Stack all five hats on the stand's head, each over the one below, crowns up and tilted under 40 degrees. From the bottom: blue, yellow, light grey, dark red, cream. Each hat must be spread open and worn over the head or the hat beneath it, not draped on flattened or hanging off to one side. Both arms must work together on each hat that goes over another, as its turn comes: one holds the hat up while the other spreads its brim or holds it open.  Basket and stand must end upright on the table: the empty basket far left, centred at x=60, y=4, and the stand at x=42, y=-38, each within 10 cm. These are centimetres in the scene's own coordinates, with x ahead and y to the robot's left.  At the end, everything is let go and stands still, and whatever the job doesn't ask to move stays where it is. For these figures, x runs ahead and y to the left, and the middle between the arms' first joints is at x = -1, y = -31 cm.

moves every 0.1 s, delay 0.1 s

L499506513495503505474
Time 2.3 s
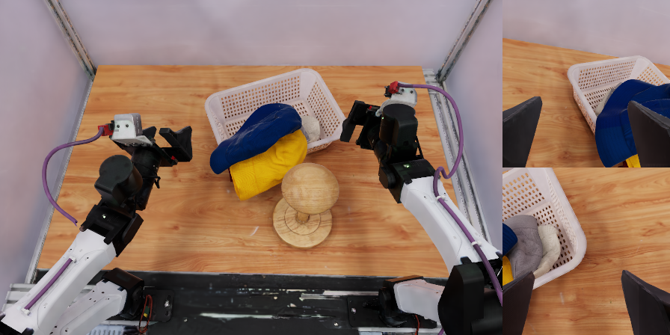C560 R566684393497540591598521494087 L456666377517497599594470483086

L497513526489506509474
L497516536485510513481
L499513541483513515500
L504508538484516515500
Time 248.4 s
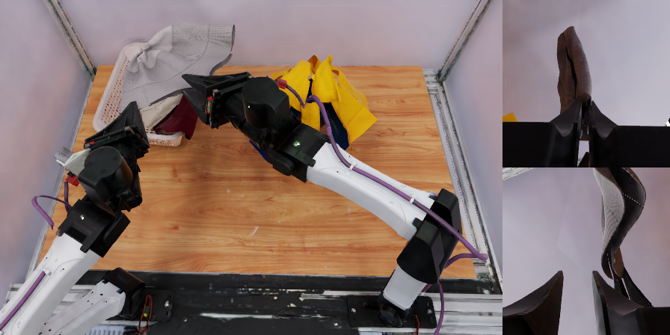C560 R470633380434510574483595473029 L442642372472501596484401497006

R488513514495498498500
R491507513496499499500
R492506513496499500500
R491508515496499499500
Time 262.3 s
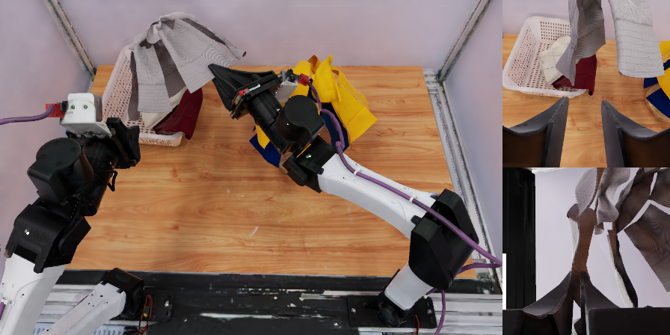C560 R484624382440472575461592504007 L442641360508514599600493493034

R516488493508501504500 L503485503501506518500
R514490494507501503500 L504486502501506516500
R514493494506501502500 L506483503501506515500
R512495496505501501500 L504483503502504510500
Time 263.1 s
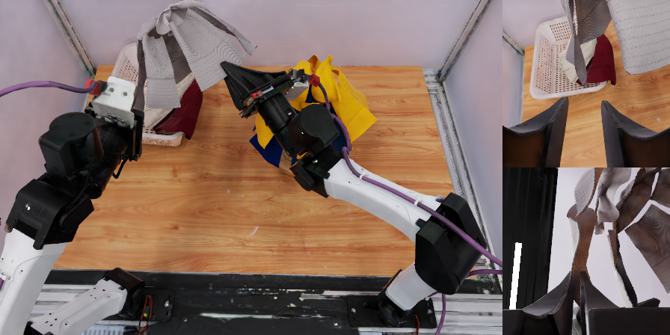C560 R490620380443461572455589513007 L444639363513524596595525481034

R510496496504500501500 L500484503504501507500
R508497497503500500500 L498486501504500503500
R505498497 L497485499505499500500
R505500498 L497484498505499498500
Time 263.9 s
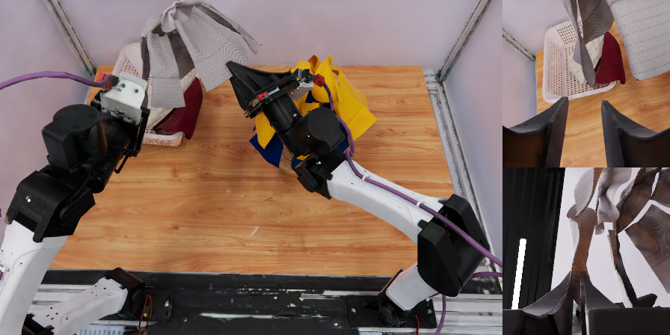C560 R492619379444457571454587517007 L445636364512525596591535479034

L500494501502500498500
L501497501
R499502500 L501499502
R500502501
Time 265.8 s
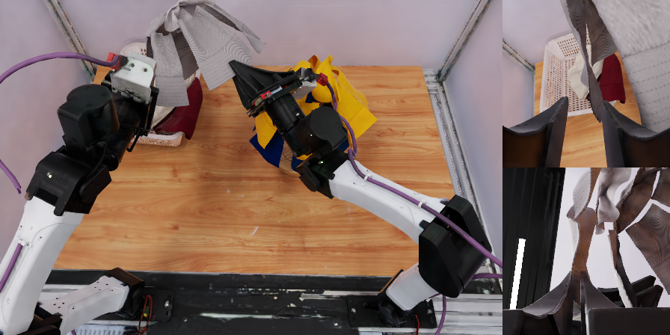C560 R493619379445457571455587517007 L448635374512520597593533482034

R497500498 L503516511497501502500
R498500498 L503517513496501502500
L503518513496501502500
L503517511496502502500
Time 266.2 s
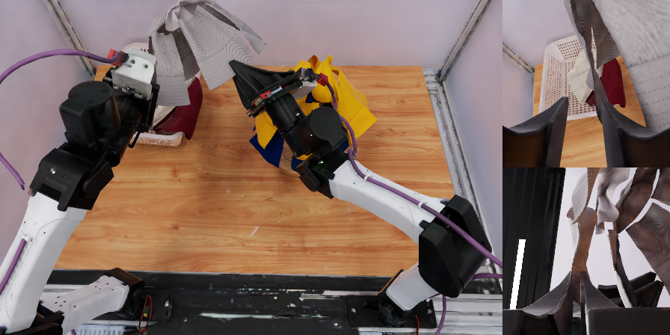C560 R493619380445457572455587517007 L448635376511520597593532482034

L503515508497502502500
L503514505497502502500
R498500498 L503514505497502502500
R499499498 L503515504497502502500
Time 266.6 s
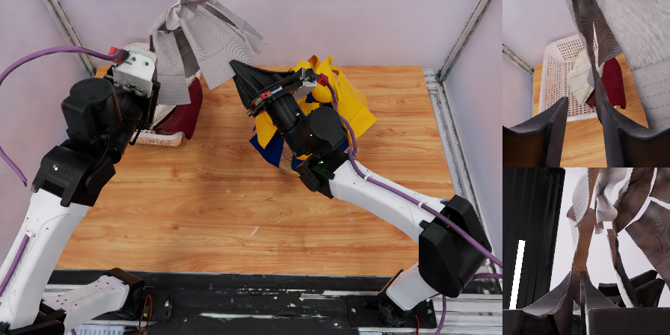C560 R493619380445458572455588517007 L448636378511520597593532482034

R499500499 L503515504497502502500
R499499499 L503514504497501503500
R499499498 L503511502497501502500
R499499498 L502507502
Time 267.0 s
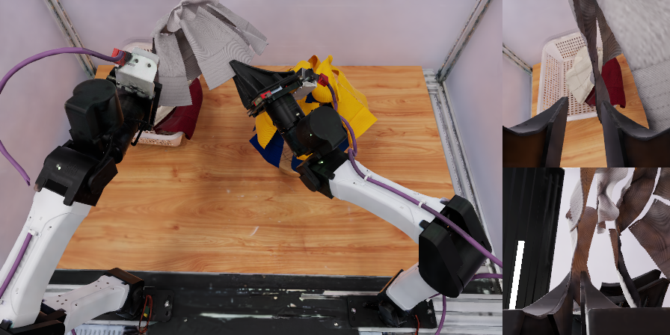C560 R493619380445458572455588517007 L448638378512521597593532481034

R499498498 L502505501
R499498498 L502504500
R499498498 L501503500
R499498498 L501503499
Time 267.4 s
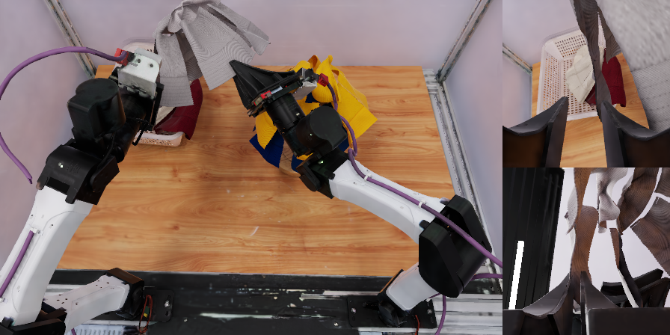C560 R493619380445458572455588517007 L448639379512522597592533481034

R499498498 L501502499
R499498498 L501502499
R499498498
R499498498
R499498498 L499500492
R499498498 L499498486
R499498498 L498498486
L499497483500500500510
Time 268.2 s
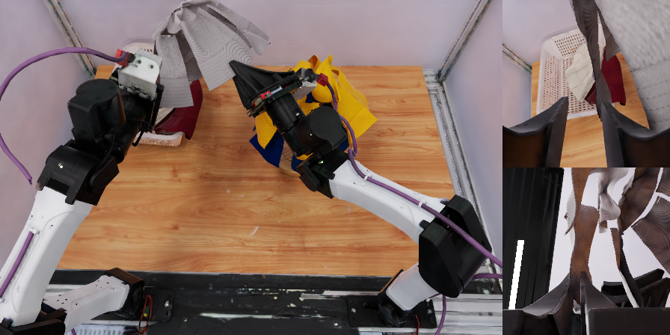C560 R493619380444458572455588517007 L448639378512523597592533480034

L499497483500499500510
R502499502 L499497483500499500508
R503499503 L497498486
R505499505500503501500 L496498487
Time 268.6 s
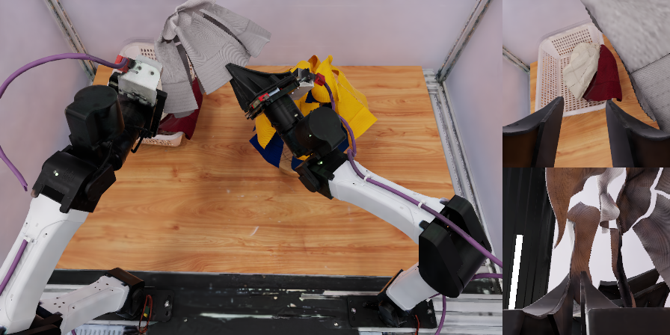C560 R492619378442458570456588516007 L450638375514523596592534478042

R506498506499504501500 L497498486
R506499506499503501500 L498498485
R505499505499503501500 L498498485
R505499505500503501500 L496498488500497499500
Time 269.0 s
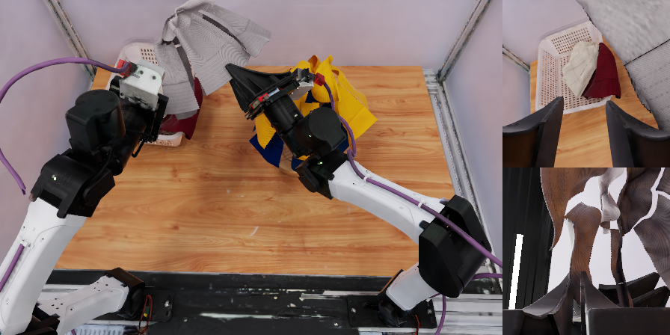C560 R492619378442458569455588516007 L450638372514523596591535478043

R504499503 L495498491500497499500
R503499503 L494498493500497499500
R501500502 L495497494501497498500
L495497494501497498500
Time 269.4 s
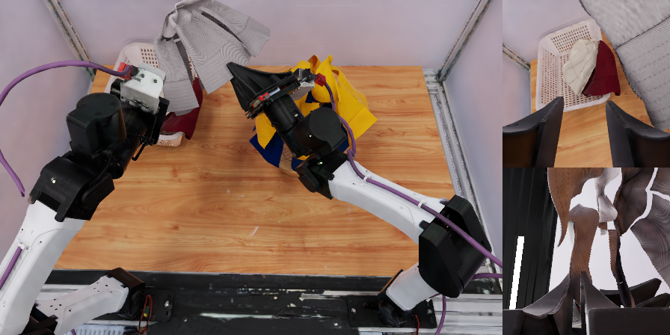C560 R492619378443457570455588517007 L450639371514524596591535478043

L495496494501497498500
L495495495501497498500
L496496497501497498500
R498502499 L495496499501497499500
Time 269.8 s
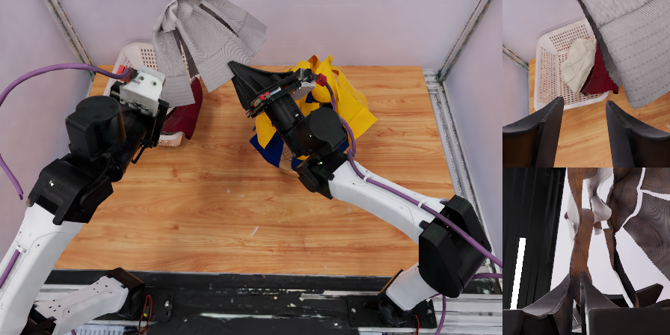C560 R493618379444457571454587517007 L451639370515524596591534477043

R498502500 L497496500
R498502500 L498496500
R498502500 L499496500
R498502500 L499496500
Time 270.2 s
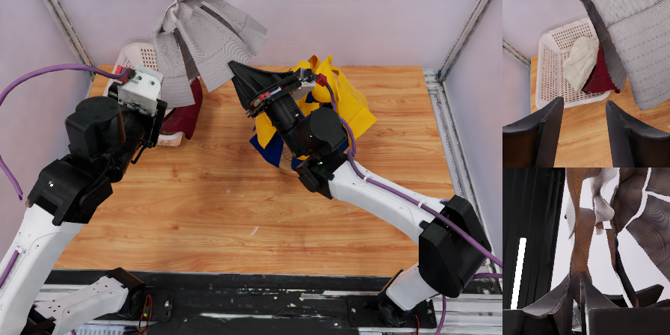C560 R493618379445457571454587518007 L450639370512524596592534480043

R499502500 L500496500
R499502501 L500496500
R499502500 L500496500
R499502500 L500496500
L500496500
R499502500 L500496500
L500497500
L500497500
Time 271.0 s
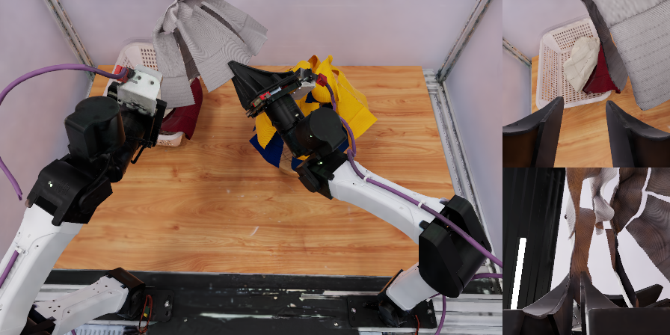C560 R493618379445457571454587518007 L449639370512524596592534480043

R499502500
hold
R499502500
hold
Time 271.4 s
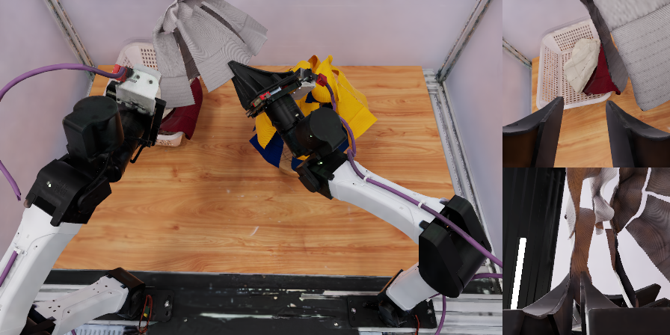C560 R493618379445457571454587518007 L449638369512523596592534480043

R499502500
L501503498507504497500
L502504495513507494500
L506507494519511490500
L509506496521512489500
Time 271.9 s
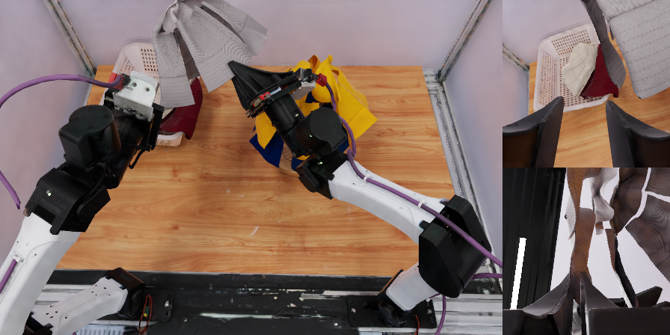C560 R493619379444457571454587517007 L449639368516518597593532479043

L518503502523514487500
L524502504523515486500
L528505506523516486500
L529504504523517484500
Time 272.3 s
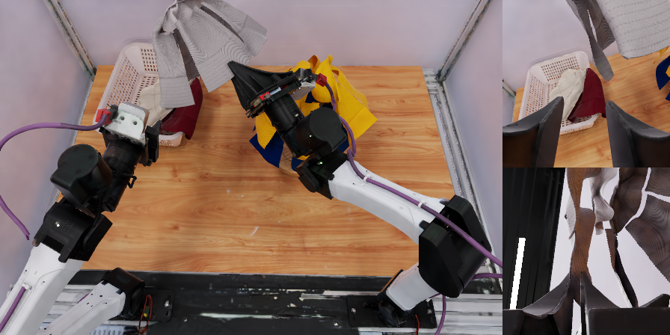C560 R493619379444457571455587517007 L452643366527496596593525475043

L522496507518513487500
L516489510513509490500
L511485513509505493500
L509492515504503496500
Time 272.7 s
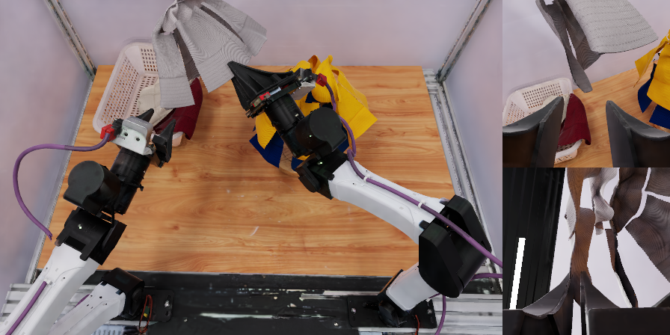C560 R493619379444457571455587517007 L458642369536477590593520468043

L508498517502502498500
L506498517
L498493512504500499500
L490489506507499500500
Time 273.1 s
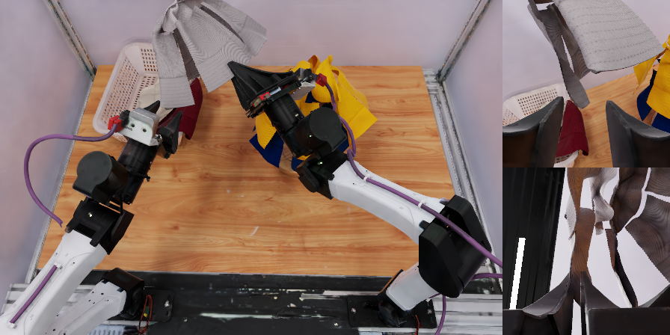C560 R493619379444457571455587517007 L460644375537479590592520467043

L485487502508497502500
L483487500509497503500
L486491499507496505500
L487495500505496506500
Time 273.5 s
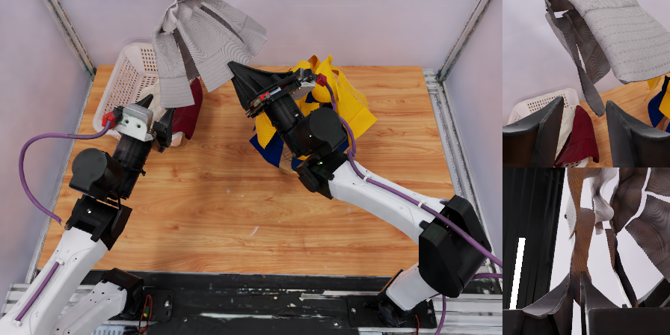C560 R493619379444457571455587517007 L456641376534474591593523472043

L489499501503496506500
L492501502502498505500
L492501502501497505500
L493501502501497505500
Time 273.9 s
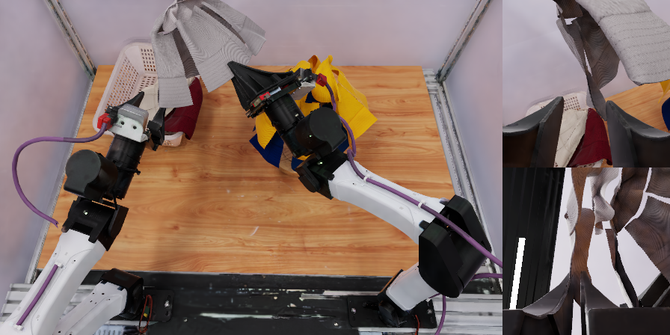C560 R493619379444457571455587517007 L452640376531472591593527476043

L492500502501497505500
L490499502500496505500
L492500501500497504500
L495500500500498503500
